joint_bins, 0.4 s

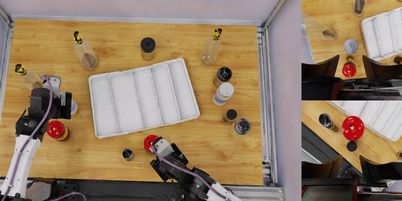R joints 61 44 41 -49 11 14, 125 -144 140, 47 42 -78, 68 -74 0, 61. L joints -7 73 63 -41 0 -1, 320 267 179, 62 -8 -78, -11 -99 1, 83. Camera 17 -92 1465, 25 1 -97, 3 -100 0

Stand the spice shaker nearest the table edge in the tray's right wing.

128 128 128 128 128 127 172 128 128 128 128 128 128 231
